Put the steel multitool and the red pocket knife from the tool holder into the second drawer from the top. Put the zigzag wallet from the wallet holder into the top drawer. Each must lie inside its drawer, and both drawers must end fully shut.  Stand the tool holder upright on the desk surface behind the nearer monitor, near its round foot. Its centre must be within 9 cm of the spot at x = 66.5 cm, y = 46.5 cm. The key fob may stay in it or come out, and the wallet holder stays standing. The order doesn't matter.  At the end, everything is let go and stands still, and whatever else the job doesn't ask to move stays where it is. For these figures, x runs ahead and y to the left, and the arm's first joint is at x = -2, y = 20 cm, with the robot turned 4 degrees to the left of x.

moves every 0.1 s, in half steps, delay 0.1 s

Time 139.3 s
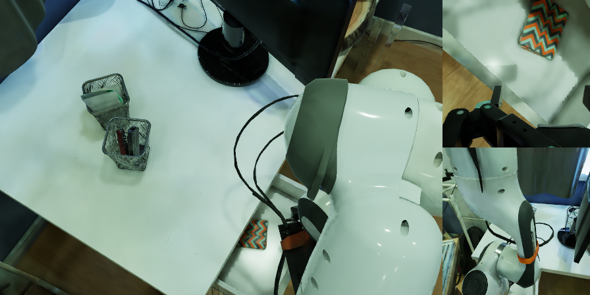C564 R551775323469590532470459586088e552607299

R588540468544444506500
R585556464542446505500
R574576470535450505500
R566594477531454504500
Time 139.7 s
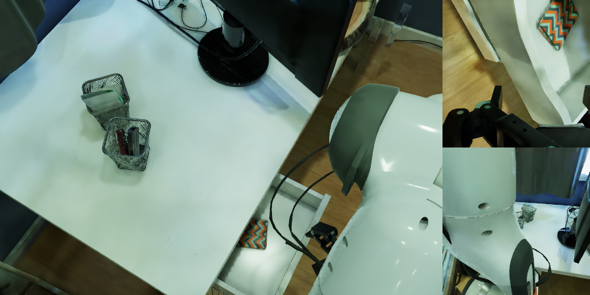C564 R562777318460582540453444568088e562611298

R549608488520462504500
R534616495514468504500
R521608499508476504500
R513594500505480502500
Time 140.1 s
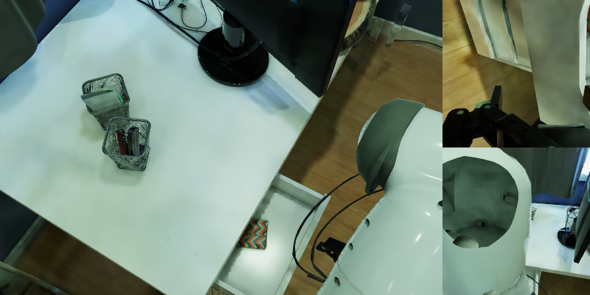C564 R569790316453578542442437552088e571624301

R505578502503486503500
R499564504503488503500
R489550512503490503500
R480540515503492503500
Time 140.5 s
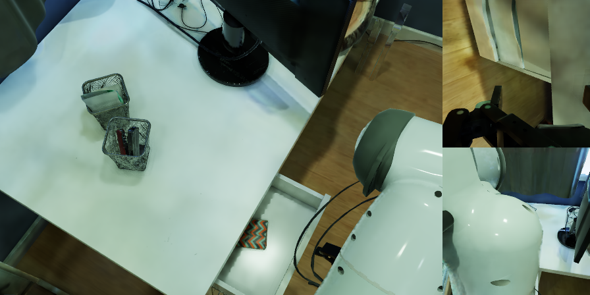C564 R569797316452578540440437550088e573632304

R471530521503494503500
R465526522501494504500
R453524531504494507500
R443524539508492512500
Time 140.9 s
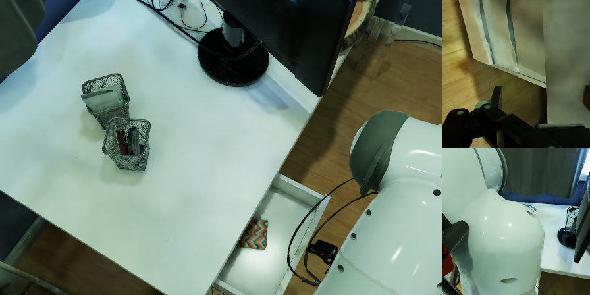C564 R564799319449576540440435548088e572635305

R415526555513488521500
R391528569518484528500
R371528580522482533500
R364528583522480535500
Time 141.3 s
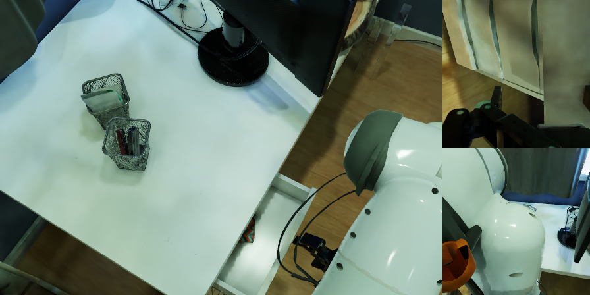C564 R554799325443570542443429542088e571637306

R370526577520480533500
R382526570519480531500
R407524555515484526500
R428524542512486521500
